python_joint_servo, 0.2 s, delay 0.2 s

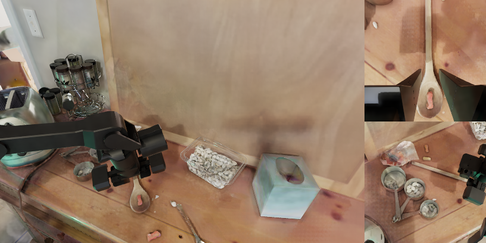R joints -42 130 124 -75 -19 -87, 390 -277 44, 33 15 -93, 70 -70 14, 29. Camera 85 -562 534, 75 34 -57, 44 -90 5
arm.servo_j([-0.735, 2.261, 2.157, -1.309, -0.335, -1.514])
arm.gripper.move(0.029)

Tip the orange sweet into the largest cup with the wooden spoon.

arm.servo_j([-0.706, 2.271, 2.058, -1.183, -0.366, -1.478])
arm.gripper.move(0.030)
